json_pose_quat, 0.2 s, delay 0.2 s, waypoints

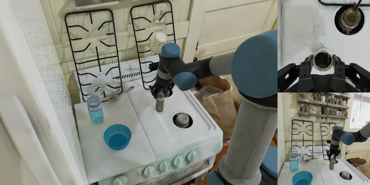R 523 49 109, 16 -3 -99, -17 -99 0, 40. Camera -51 533 815, 62 -39 -68, -53 -85 0
{"arm": {"position": [0.523, 0.049, 0.109], "rotation": [0.006, 0.993, -0.084, 0.083], "gripper": 0.040}}

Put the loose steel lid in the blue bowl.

{"arm": {"position": [0.516, 0.075, 0.155], "rotation": [0.005, 0.993, -0.087, 0.082], "gripper": 0.000}}
